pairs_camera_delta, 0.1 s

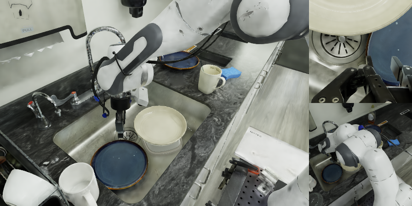R -134 118 792, -5 91 42, 5 42 -91, 35. Camera 542, 5 -77 -64

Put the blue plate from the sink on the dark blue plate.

position x=-1 y=+2 z=+15 rotation rx=+0.8 ry=-0.2 rz=-0.8 grip=+1
